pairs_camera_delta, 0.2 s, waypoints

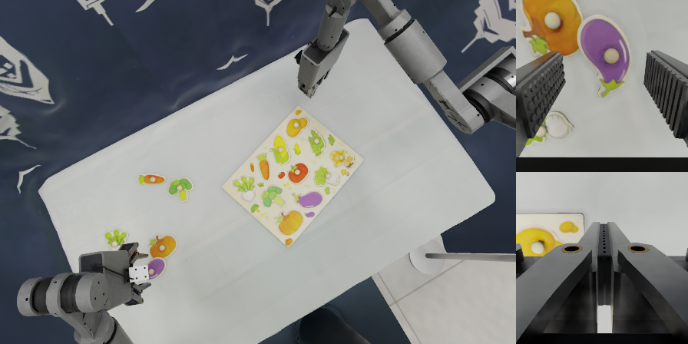R 127 -198 834, -1 23 97, 67 -72 18, 0. L -254 218 748, 8 19 98, 16 97 -20, 53. Camera 838, 0 -23 -97

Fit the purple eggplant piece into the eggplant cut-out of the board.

R: position x=-1 y=+2 z=+0 rotation rx=+0.1 ry=+0.1 rz=+0.2 | L: position x=+1 y=+11 z=+27 rotation rx=+1.5 ry=+0.1 rz=-1.5 grip=-21
